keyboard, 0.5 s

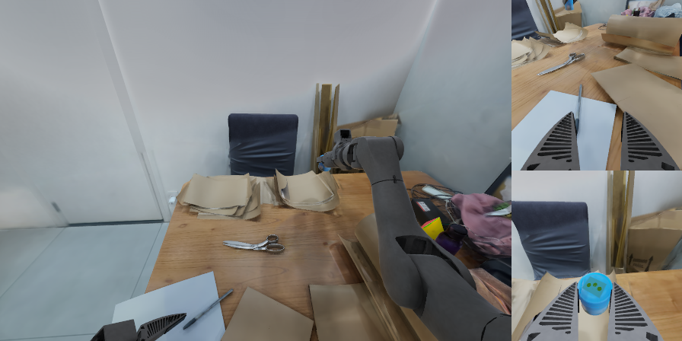R 305 445 770, 3 56 83, 100 0 -3, 57. L -159 595 198, 65 59 49, 60 0 -80, 83. Base. Camera 657, 0 54 84, 100 0 0

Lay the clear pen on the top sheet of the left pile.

R> x41 L> z2 B 25 4 0.6
